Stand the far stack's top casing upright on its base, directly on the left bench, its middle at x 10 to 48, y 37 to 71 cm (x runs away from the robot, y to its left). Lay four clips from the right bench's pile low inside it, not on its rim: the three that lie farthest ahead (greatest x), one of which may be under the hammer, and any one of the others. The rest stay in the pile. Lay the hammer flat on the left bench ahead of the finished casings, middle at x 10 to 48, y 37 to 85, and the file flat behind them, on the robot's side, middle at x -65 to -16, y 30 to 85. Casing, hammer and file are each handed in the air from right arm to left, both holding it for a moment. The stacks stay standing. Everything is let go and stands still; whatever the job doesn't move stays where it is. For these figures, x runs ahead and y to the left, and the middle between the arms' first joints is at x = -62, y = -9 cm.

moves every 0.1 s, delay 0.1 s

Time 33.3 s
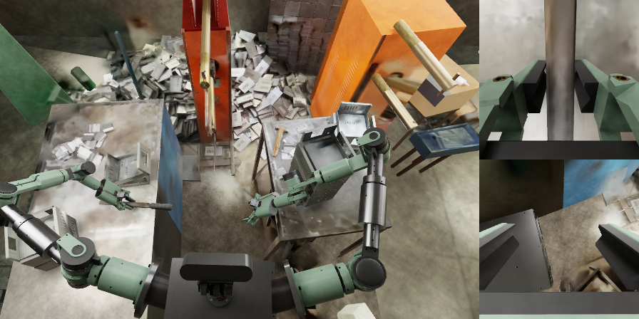C561 R508813360445583510528507596073e615698372 L357850381546588492492495400026e305717340

L439494498503496501490e489495480
L450492498503498500490e491496484
L463493498503498500490e494497488
L479496499e496498493
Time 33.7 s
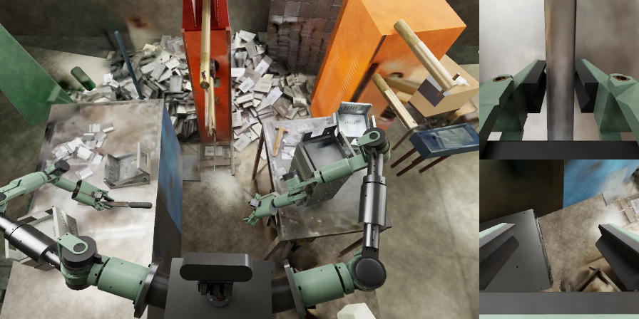C561 R508813360445583510528507596073e615698372 L333848381545589497496499400026e301715333

L492498499e499500498
hold
hold
hold
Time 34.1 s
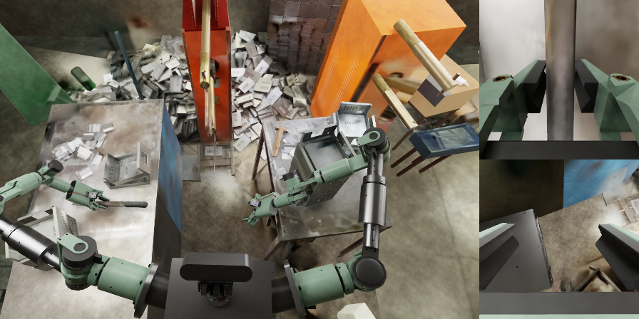C561 R508813360445583510528507596073e615698372 L329847381545589499498500400026e300715331

hold
L501506500
L501512500
L501513500
L500510499
L500508500
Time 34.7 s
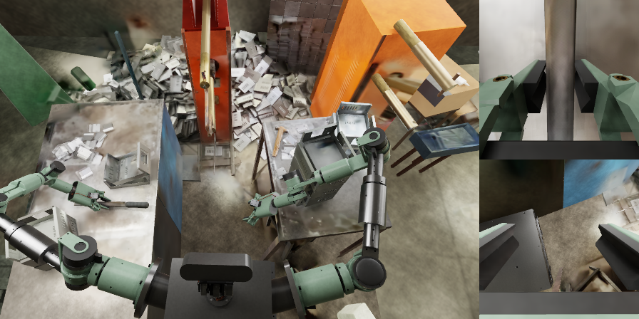C561 R508813360445583510528507596073e615698372 L330851381545589499497500400026e301717333

L500504500500500500523
L500501500500500500523e498504496
L500500500500500500522e498504495
L498502497499500500507
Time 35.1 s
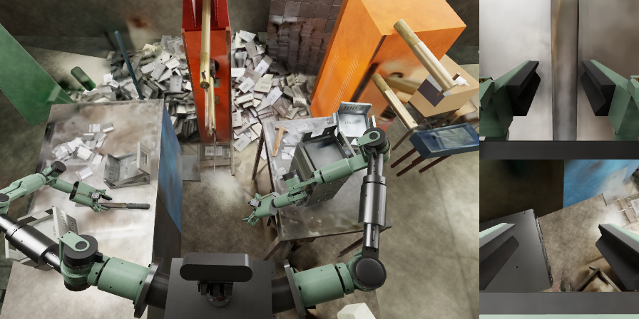C561 R508813360445583510528507596073e615698372 L331852383546589500498501400044e301718333

hold
hold
hold
L502481500500500500528
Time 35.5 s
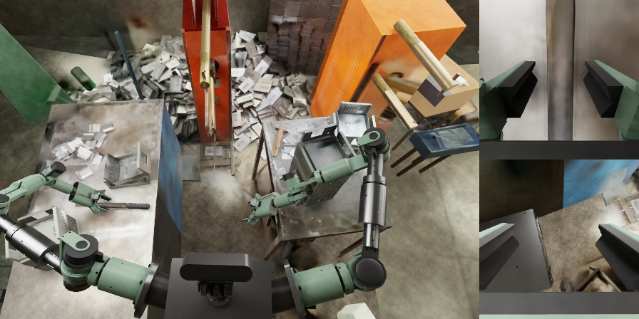C561 R508813360445583510528507596073e615698372 L330852381546589499498500400048e300718332

L505463500500500500528
L505455502501500500521
L505454501
L502473501
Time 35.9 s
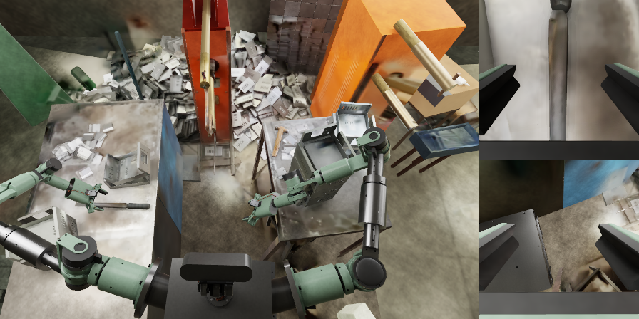C561 R508813360445583510528507596073e615698372 L332838381546589499498499400076e298711327

L500493502
hold
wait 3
R500500507500502499500e499499500
R501500526502505498500e499498500
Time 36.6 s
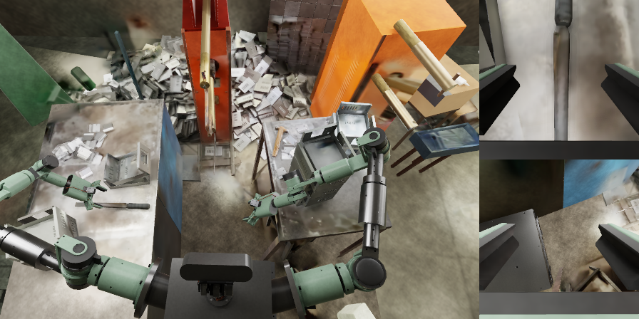C561 R508813361445583510529507596073e615698372 L333833382546589499498500400076e296709324

R503499552505510497500e498496500
R506495575506516496500e497494499
R511489592507520495500e497492499
R519481602507524494500e496491499
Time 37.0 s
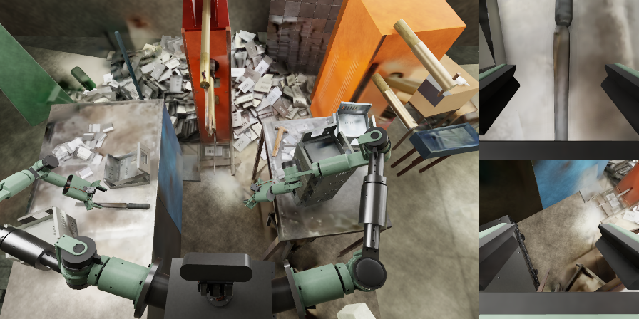C561 R511812386453584526546498589073e614696372 L333833382546589499498500400076e296709324

R527473606506527495500e496490499
R534465605505529496500e495489498
R541459599504530497500e495488498
R545454588502530499500e495488498
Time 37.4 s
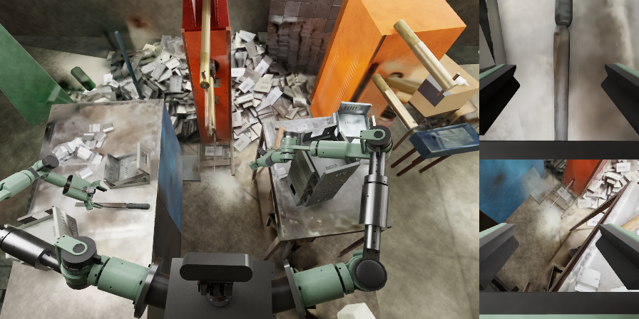C561 R525800430475584548577487563073e613692371 L333833382546589499498500400076e296709324

R547451575500529501500e496488497
R547451562499528503500e496488497
R544454548498526505500e496489497
R538458535497522506500e497490497
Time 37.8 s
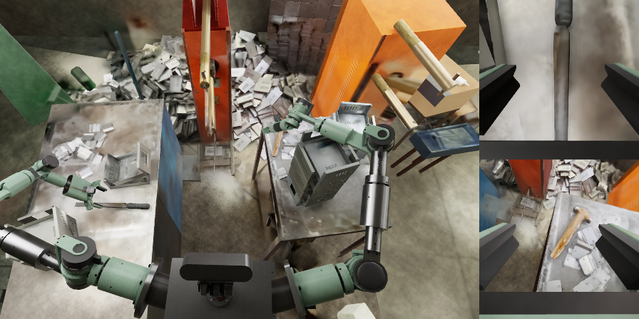C561 R546780460495584554596489525073e611687371 L333833382546589499498500400076e296709324

R532463525496518506500e497491498
R525470518497515506500e497493498
R517478511498511505500e497495499
R509487505498506503500e498497499
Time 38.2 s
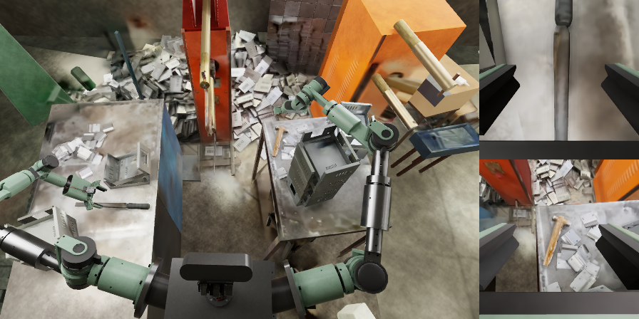C561 R559766470502586551600498501073e610684370 L333833382546589499498500400076e296709324

R504495502e498499500
hold
hold
hold
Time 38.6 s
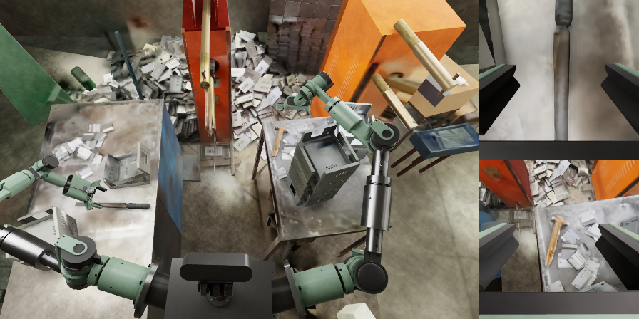C561 R561763470502587550600500497073e609683370 L333833382546589499498500400076e296709324

hold
R500502500e499500500
R502509500500502498500e496502501
R504518499501504497500e492505503
R506526499501506496500e489507504
R509532499501507494500e485510506
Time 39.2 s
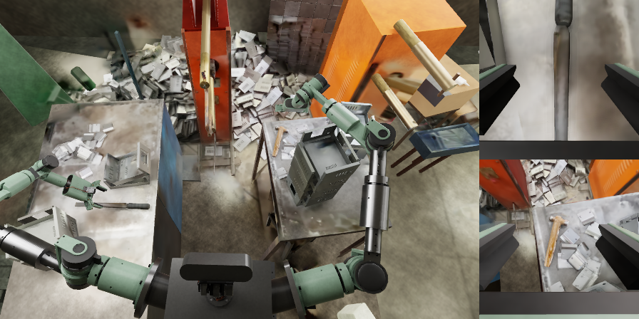C561 R561768470505586550600498493073e607684370 L333833382546589499498500400076e296709324

R509537498502508493500e482512506
R511541497503509493500e480514507
R511543497504509492500e478516507
R511543497506508492500e476518506
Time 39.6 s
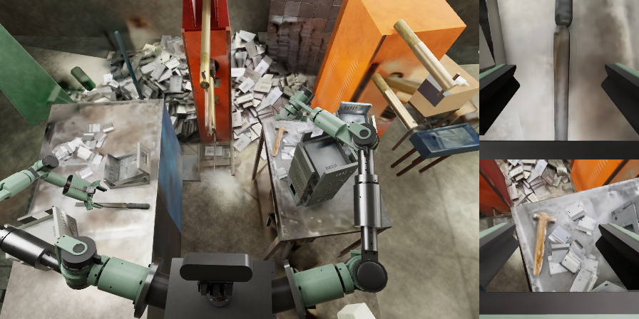C561 R566783469521583551597489479073e600689373 L333833382546589499498500400076e296709324

R509543497507507492500e475518505
R507541497508505493500e474520505
R503539497509504494500e474521504
R502537497510503495500e473522502
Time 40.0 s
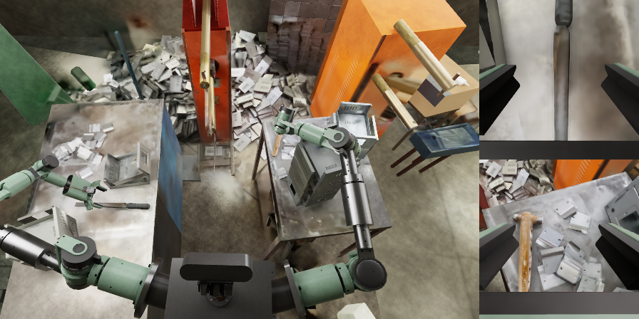C561 R569801468535574557593483466073e589697375 L333833382546589499498500400076e296709324

R497535496511501496500e472522501
R493532496511499497500e473522500
R489530496510497499500e474521499
R486528496509496501500e475520498
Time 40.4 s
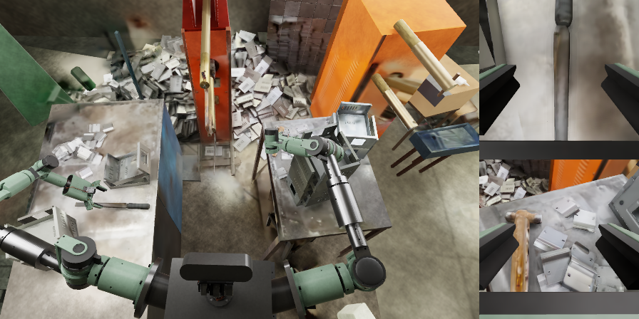C561 R568814467539562568591485461073e578706376 L333833382546589499498500400076e296709324

R483526495509496501500e476520497
R480523494508495502500e477520496
R480522493506494503500e480517496
R481519494505495503500e482515495
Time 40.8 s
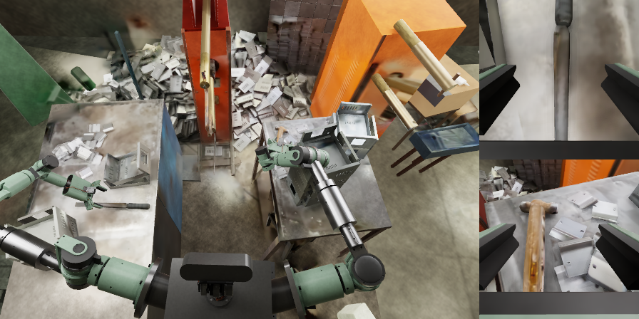C561 R561824465533554577593493465073e568714375 L333833382546589499498500400076e296709324

R482516494504495503500e484513495
R485513494503496503500e488510496
R489509496502497502500e492508497
R493506497e495505498
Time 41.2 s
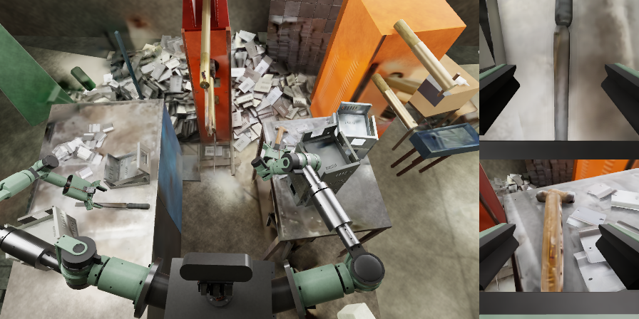C561 R554830463526551582595500470073e563719374 L333833382546589499498500400076e296709324

R498502499e498502499
R500501500
hold
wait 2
R500504502500500500467
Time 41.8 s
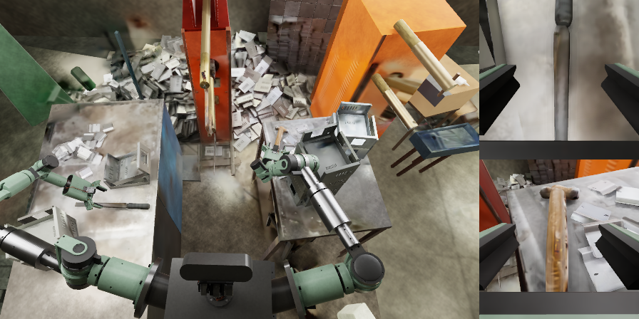C561 R553831463525550583596500471073e562720373 L333833382546589499498500400076e296709324

R500509505501500500467
R501511505501500500474
R501512504500499500493
R500513503500499500506e508516501
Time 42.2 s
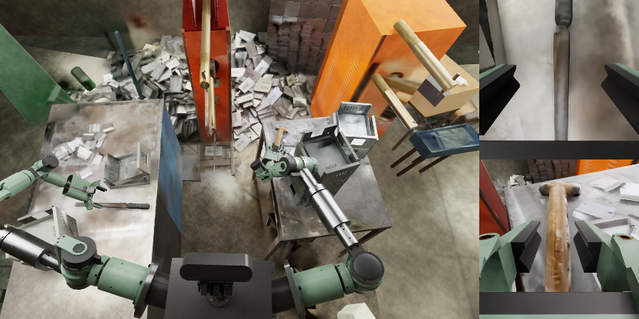C561 R553835465525550583596501471036e562724373 L333833382546589499498500400076e296709324

R500514502e508518500
R501515500
R501510500
R500504500500500500462
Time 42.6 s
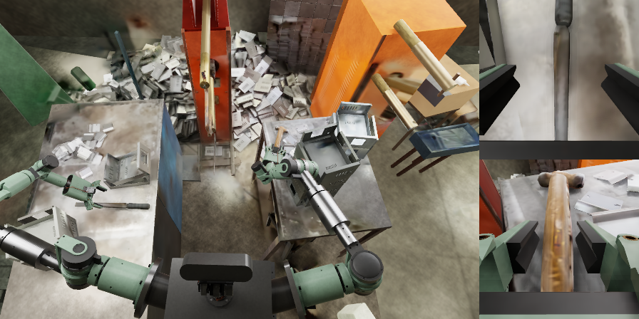C561 R554840466524549584596500472038e563730373 L333833382546589499498500400076e296709324

R500500500500500500462
R500500500500501500472
R500500500500500500472
R500500500500500500472
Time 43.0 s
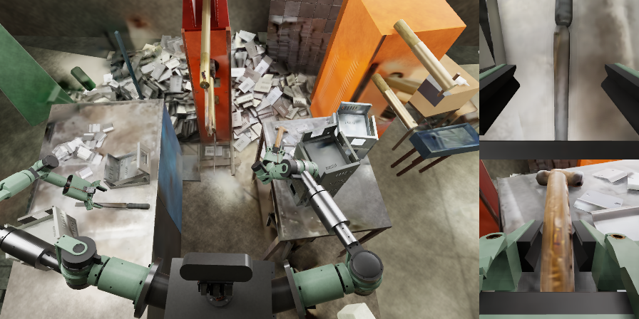C561 R554840466525549584596500472029e563730373 L333833382546589499498500400076e296709324

R500478495
R500456489
R500466495e508468505
R501486502e507491503
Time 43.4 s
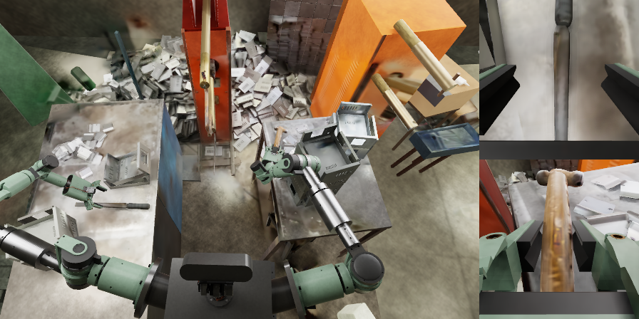C561 R552832462524550583596500472029e564722374 L333833382546589499498500400076e296709324

hold
hold
hold
hold
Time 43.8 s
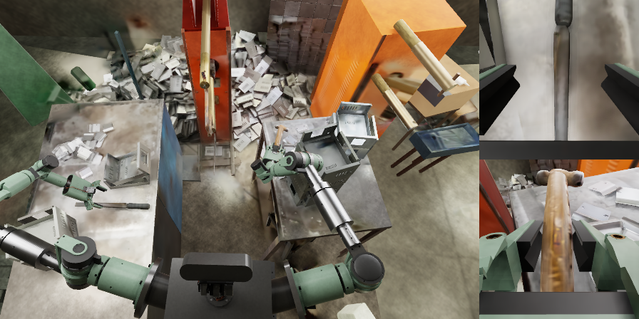C561 R553831462524550583596500472029e565720374 L333833382546589499498500400076e296709324

hold
R504500502499501498490e500499500
R515500503497502495490e498499500
R526500504496504491490e496497499
R532499506494505488490e492498498
R533497506492505487490e491497498
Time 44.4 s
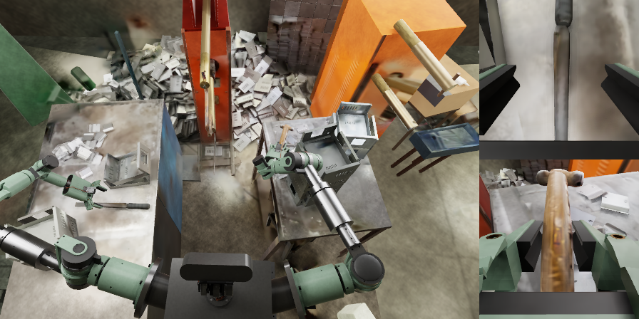C561 R561830463533552579594489468029e564719374 L333833382546589499498500400076e296709324

R528495506492505488490e491497498
R521493507493505490490e490498497
R514493506493503493490e491498497
R507494505495502496490e494497498
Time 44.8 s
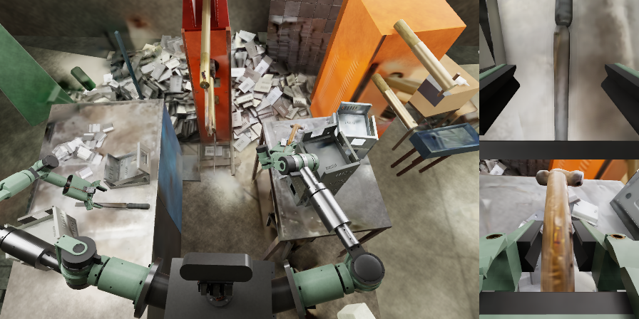C561 R572828466546554570589469466029e561718373 L333833382546589499498500400076e296709324

R503496504497501498490e496499499
R500499501e498499499
R500500500
hold
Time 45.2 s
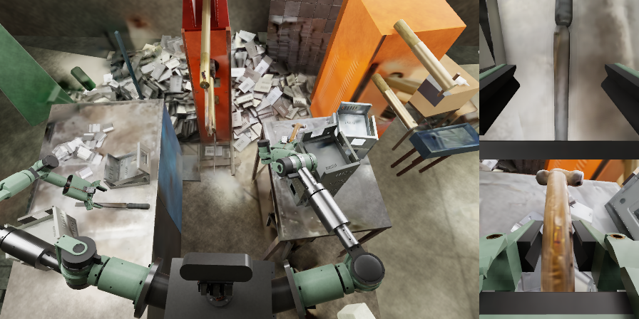C561 R573827467549556567587464466028e559717373 L333833382546589499498500400076e296709324

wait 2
R505500500499501499490e500501500
R517500500497502497490e500502500
R529500501495503494490e500503500
R536499502494504492490e499505500
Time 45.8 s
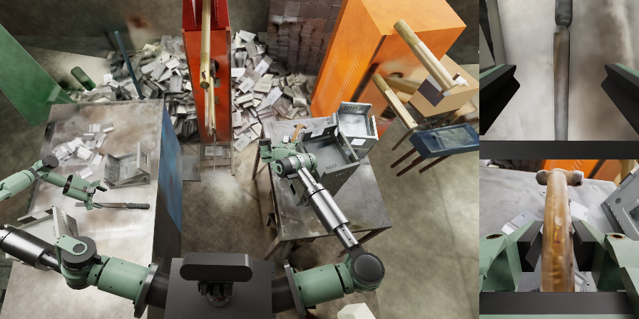C561 R578827467552556565585460467028e559718373 L333833382546589499498500400076e296709324

R536497504494504492490e499505500
R530495505493502493490e499504500
R522495506494501495490e499502500
R515495506496501497490e499503500
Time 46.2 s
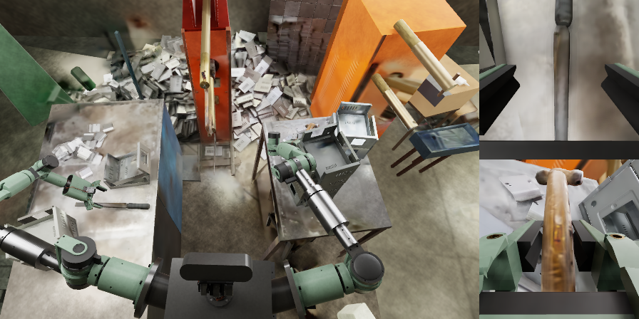C561 R592825468560556557579448468028e559719373 L333833382546589499498500400076e296709324

R508497504e499502500
R502499502e500501500
hold
hold
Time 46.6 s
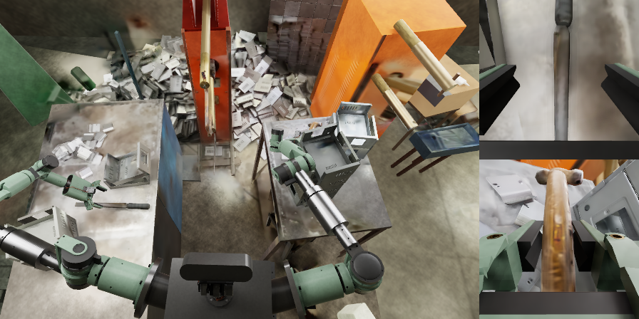C561 R595824470561557555578445469028e559720373 L333833382546589499498500400076e296709324

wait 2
R503505498
R505510496499500499490
R504510496
R502511498
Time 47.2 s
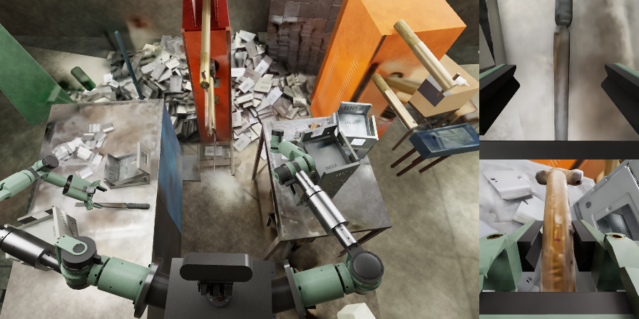C561 R596827469562557555578445470028e559721373 L333833382546589499498500400076e296709324

R500512500
R497507499
R495502497
R491500500
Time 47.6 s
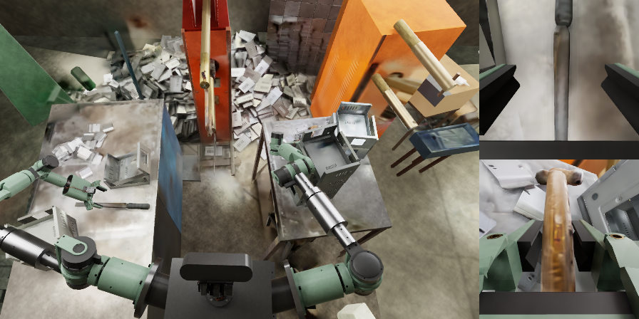C561 R595830468562557554577444470028e559725373 L333833382546589499498500400076e296709324

R488500503
R492501503
R495501500
R494501498
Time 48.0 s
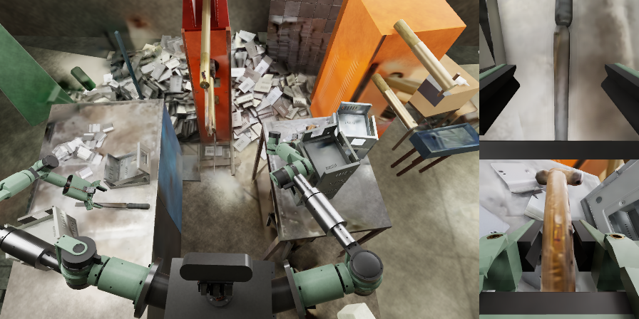C561 R592830469562556554577445469028e558727372 L333833382546589499498500400076e296709324

R492500496
R491500495e501497500
R492500495500499500490e502497500
R493500496
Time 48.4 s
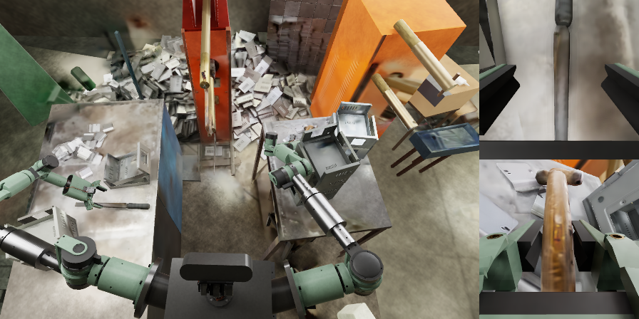C561 R588830468562556555577444470028e557727372 L333833382546589499498500400076e296709324

R494500497
R494500497
R496500497
R496500497500499500490
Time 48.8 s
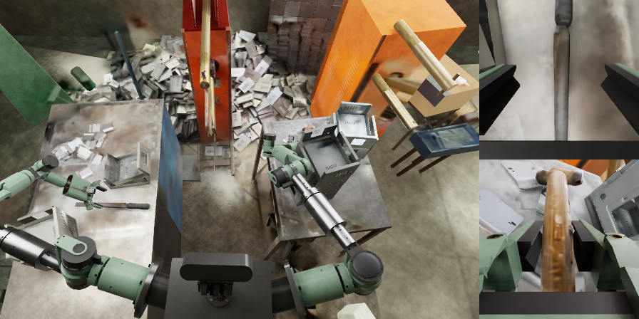C561 R587830466562556555578445470028e556726372 L333833382546589499498500400076e296709324

R496500497
R496500498
R496500498
R497500498
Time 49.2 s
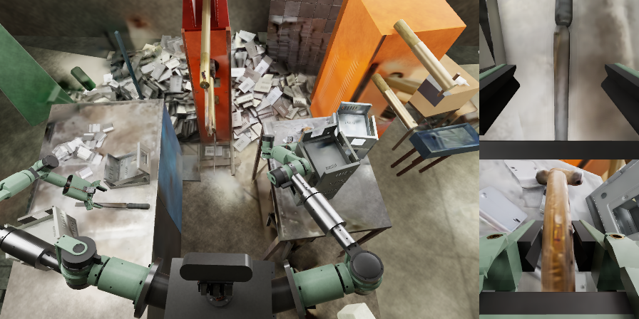C561 R585830465561556556578445471028e555725371 L333833382546589499498500400076e296709324

R497500498e505498502
R497500498e506499502
R498500499
R498500499
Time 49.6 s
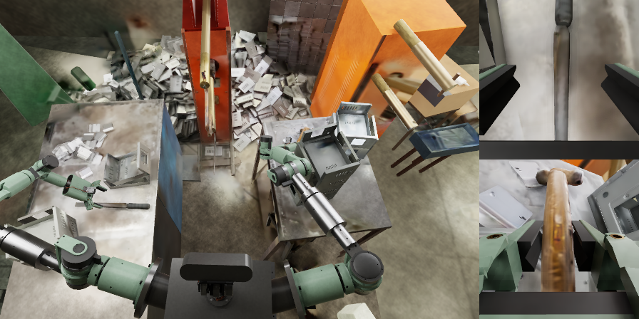C561 R583830464561556556578445471028e556725371 L333833382546589499498500400076e296709324

R498500498500499500490
R498500498
R498500499
R498500499
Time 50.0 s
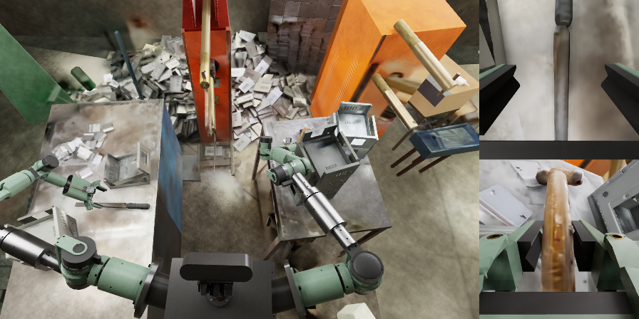C561 R583830464561556556578445471028e556724371 L333833382546589499498500400076e296709324

R498500498
R498500498
R497500498e505500502
R497500498e506500502
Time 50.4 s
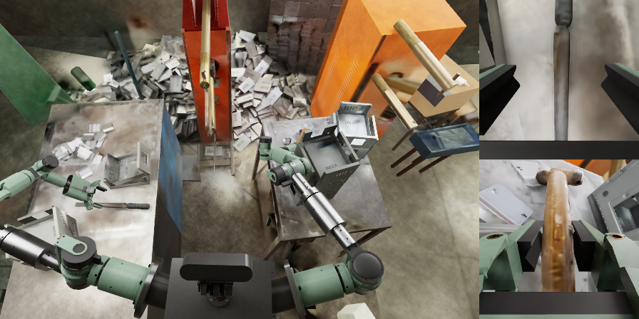C561 R582830463561556556578444472028e555724371 L333833382546589499498500400076e296709324

R499500500
hold
hold
hold
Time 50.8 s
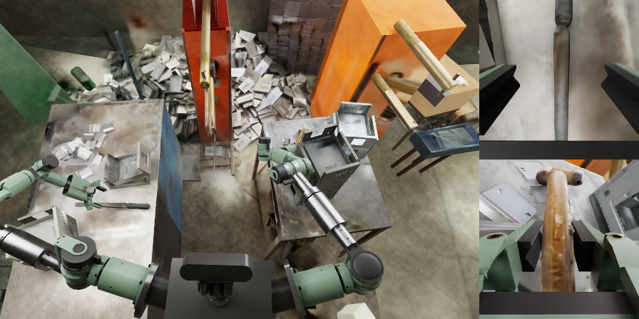C561 R581830463560556556578445471028e556724372 L333833382546589499498500400076e296709324

R501494501
R503488503500499500490
R506490504
R507493505
R508496504
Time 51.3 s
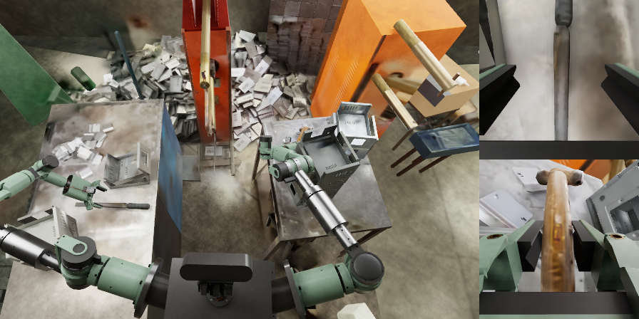C561 R583827463560557557579444473028e557721372 L333833382546589499498500400076e296709324

R507497504
R507497503
R506497503500501501490e510499503
R503498502e509501503
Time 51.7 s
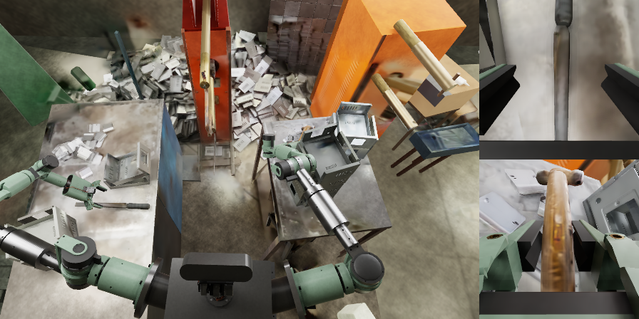C561 R585826465560557557579445472028e559719373 L333833382546589499498500400076e296709324

R504498502
R504499502
R505498502
R504499502
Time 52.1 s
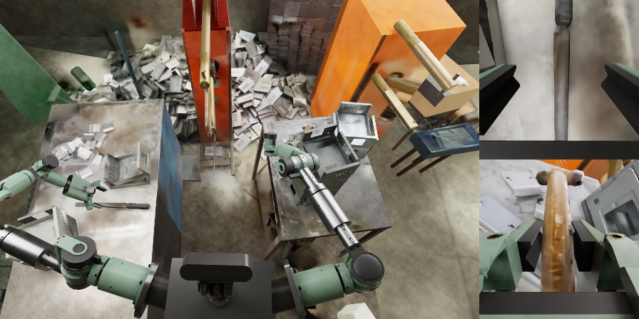C561 R587825465560557556579445472028e562719374 L333833382546589499498500400076e296709324

R504499502
R503499502
R503499502
R503499502500501500490
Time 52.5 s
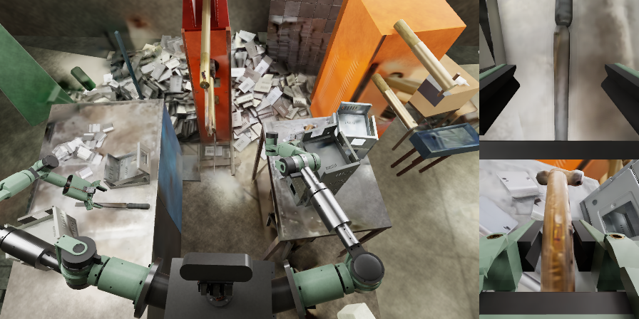C561 R588825466560557556579445472028e563719374 L333833382546589499498500400076e296709324

R503499501
R502499501
R502499501
R502499501e507503501
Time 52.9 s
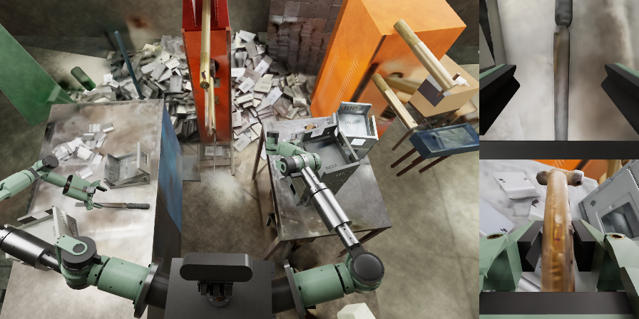C561 R589825467560557556578445471028e564719374 L333833382546589499498500400076e296709324

R502499501e507503502
R504499502
R503500501
R502499501
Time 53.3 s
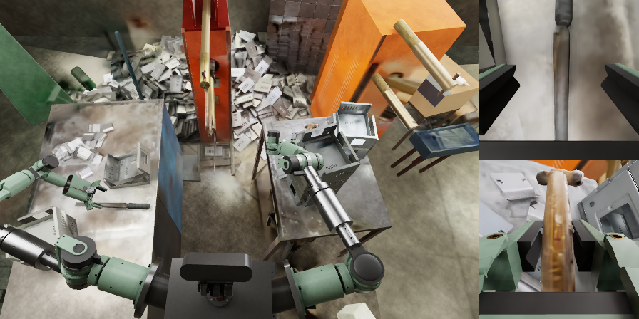C561 R590825467560557556578445471028e566719375 L333833382546589499498500400076e296709324

R502499501
R503499502
R502500501
hold
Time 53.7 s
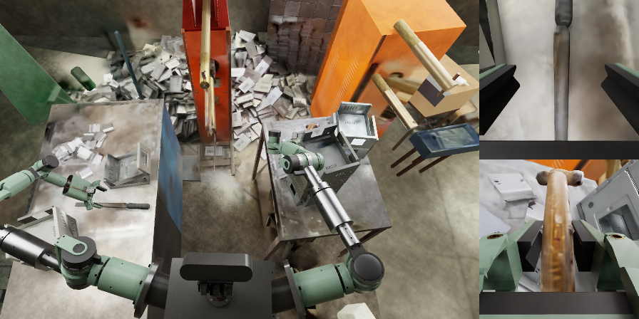C561 R591824467560557556578445471028e566720375 L333833382546589499498500400076e296709324

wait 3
R501505501501501499490
R503511503501502499490
R503511502
R501512500
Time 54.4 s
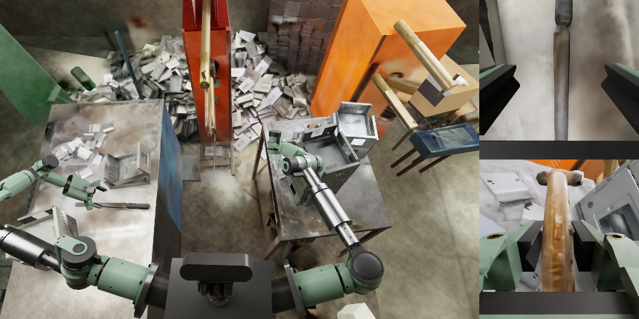C561 R593826469562556555577445469028e566724374 L333833382546589499498500400076e296709324

R500513500
R499509499
R496503498
R493500498
